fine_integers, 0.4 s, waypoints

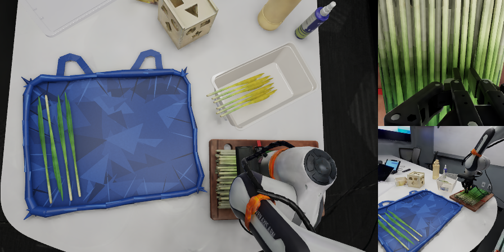R 434 -121 72, -1 0 -100, 100 0 -1, 17. Camera 435 198 853, 17 -15 -97, -1 -99 15
43399,-12059,7194,-22121,-22177,116,1665

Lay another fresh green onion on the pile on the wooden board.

43421,-10559,10194,-22152,-22182,-13,1890
